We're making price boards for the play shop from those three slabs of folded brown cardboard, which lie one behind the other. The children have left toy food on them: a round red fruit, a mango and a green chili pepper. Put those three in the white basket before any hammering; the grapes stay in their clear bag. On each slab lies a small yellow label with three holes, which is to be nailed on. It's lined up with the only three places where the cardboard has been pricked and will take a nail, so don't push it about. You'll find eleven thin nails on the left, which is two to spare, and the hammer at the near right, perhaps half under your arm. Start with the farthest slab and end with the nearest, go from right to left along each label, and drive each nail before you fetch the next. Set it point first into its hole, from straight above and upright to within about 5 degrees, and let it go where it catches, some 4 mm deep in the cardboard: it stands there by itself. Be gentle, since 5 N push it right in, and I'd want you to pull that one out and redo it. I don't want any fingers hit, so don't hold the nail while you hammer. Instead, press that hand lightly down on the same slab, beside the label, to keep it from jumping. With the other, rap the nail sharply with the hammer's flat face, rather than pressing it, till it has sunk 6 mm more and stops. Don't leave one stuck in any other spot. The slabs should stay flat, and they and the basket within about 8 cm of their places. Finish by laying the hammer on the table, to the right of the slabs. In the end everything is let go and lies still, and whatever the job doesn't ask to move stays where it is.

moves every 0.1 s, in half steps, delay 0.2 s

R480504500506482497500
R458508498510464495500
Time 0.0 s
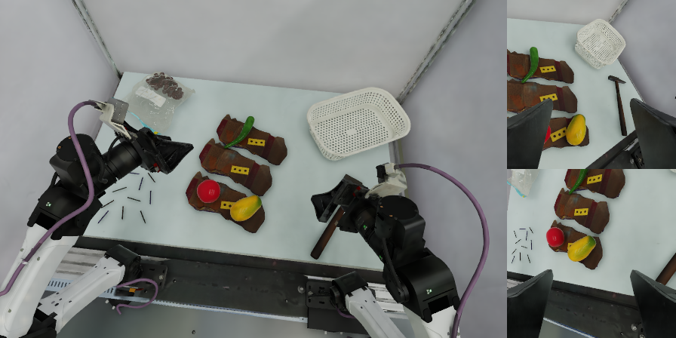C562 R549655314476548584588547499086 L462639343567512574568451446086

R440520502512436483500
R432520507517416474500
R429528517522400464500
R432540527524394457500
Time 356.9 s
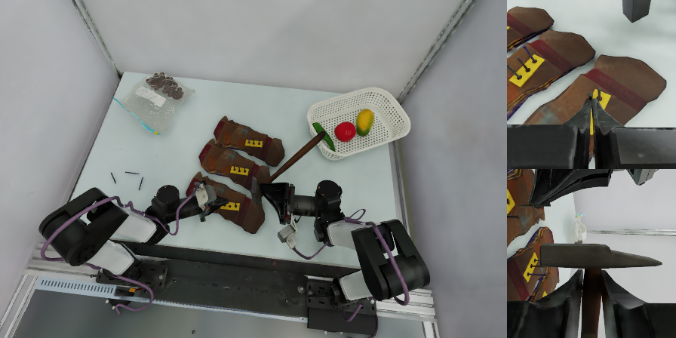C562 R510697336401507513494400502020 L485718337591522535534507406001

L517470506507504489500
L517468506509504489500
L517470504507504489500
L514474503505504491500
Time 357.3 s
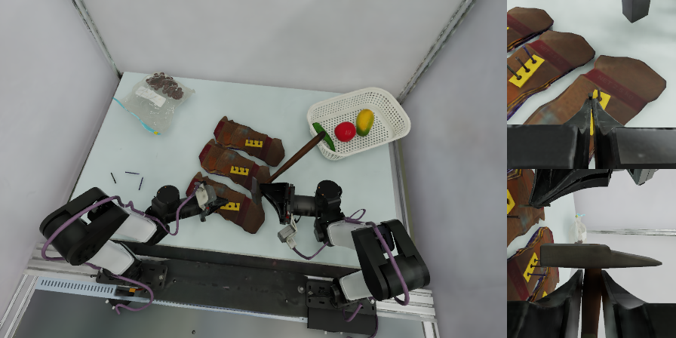C562 R510697336401507513494400502020 L486717338591521535534508406001

L510484499503502494500
L504494500
hold
L498504500
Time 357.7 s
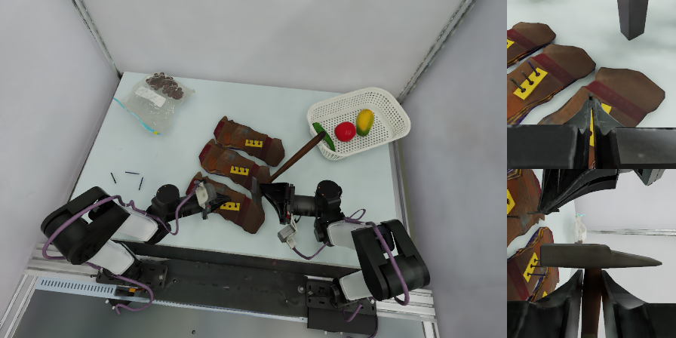C562 R510697336401507513494400502020 L488714338593516534533509406001

L498506500
L498506500
L498504500
L498504500
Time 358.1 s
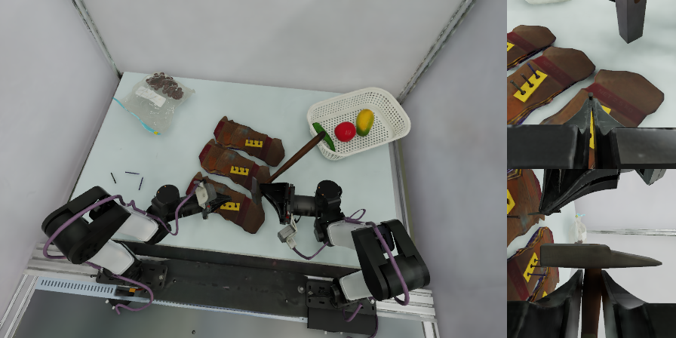C562 R510697336401507513494400502020 L488714338593515534533509406001

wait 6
L496506500498500504500
L496512500
L496518500495500507500
L496522500495500507500
L494526499493500509500
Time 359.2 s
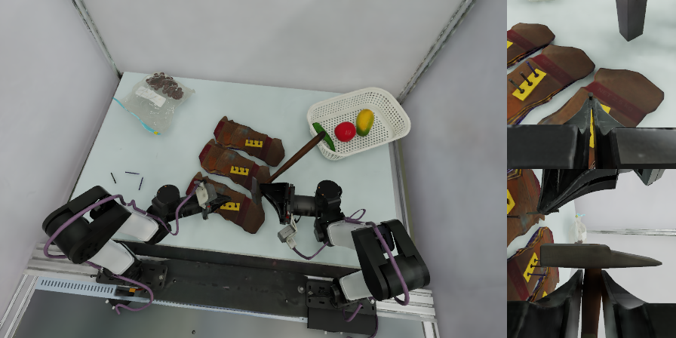C562 R510697336401507513494400502020 L488714338593516534533509406001

L494528499493500509500
L496522500495500507500
L496522500495500507500
L496524500495500507500
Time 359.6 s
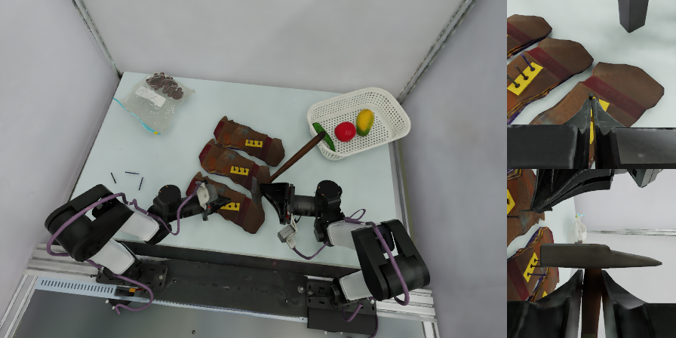C562 R510697336401507513494400502020 L488717338592519533533507406001

L496518500496500504500
L496518500497500506500
L496516500
L496512500498500504500
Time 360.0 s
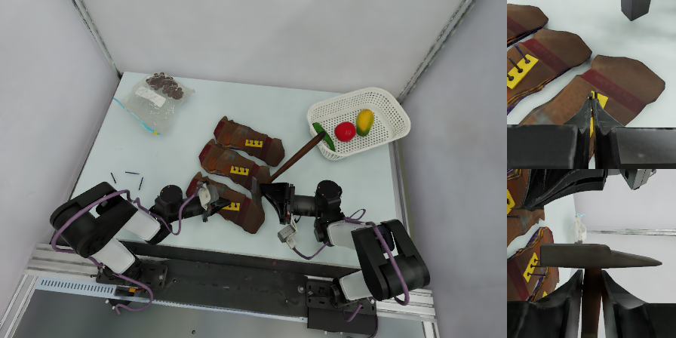C562 R510697336401507513494400502020 L487720337592522533533505406001

L496512500
L496506502
L498504502
L498504502
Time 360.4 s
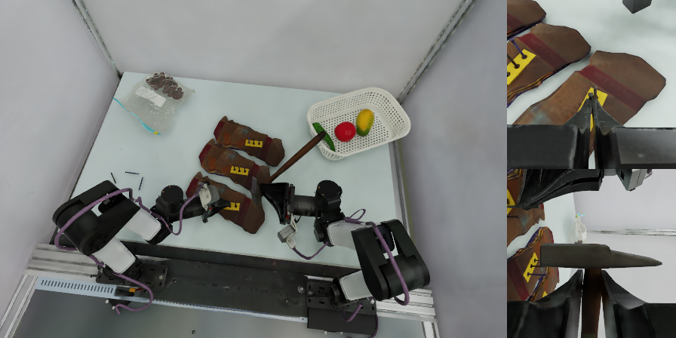C562 R510697336401507513494400502020 L487721337592524532532504406001

L498504502
L496504502
L498504502
hold
L498504502
L498502502
hold
L500500502
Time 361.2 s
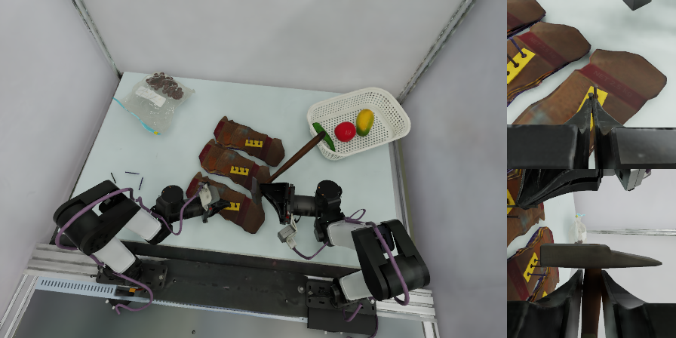C562 R510697336401507513494400502020 L487722337591524532532504405001

L500500502498502500500
L502502500
L500502500
L500506498
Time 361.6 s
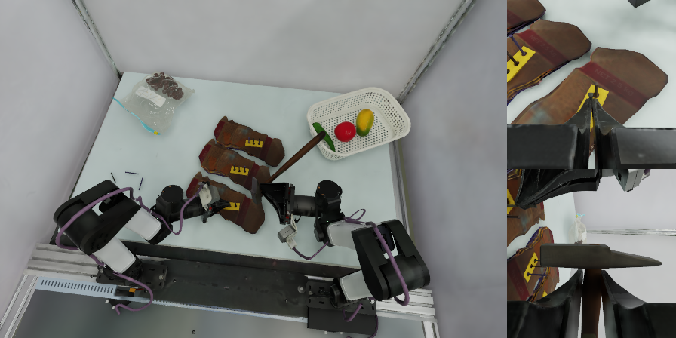C562 R510697336401507513494400502020 L487722338591525532532504405001

L500506498498500502500
L500506498
L498508498496500502500
L498510498
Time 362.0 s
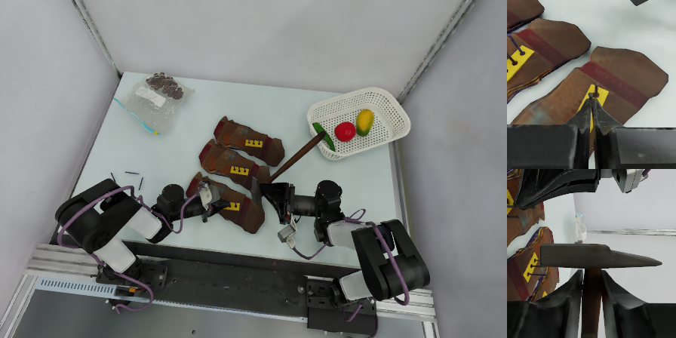C562 R510697336401507513494400502020 L487723337591525531532503405001

L498512498
L498514498
L498512498496498502500
L498510498
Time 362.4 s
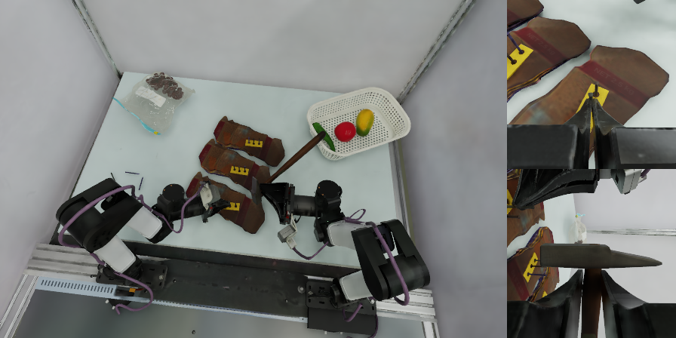C562 R510697336401507513494400502020 L487724337591526531531503405001

L498508498
L498508498
L498506498
L498504498
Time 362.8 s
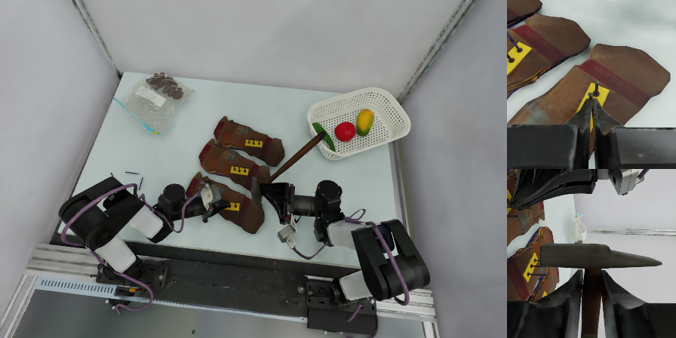C562 R510697336401507513494400502020 L487724337591527531531502405001

L498504500
L498504500
L498504500
hold
hold
L500500500500500500500
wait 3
L500500500500500500530
L500500500500500500530
L500500500500500500525
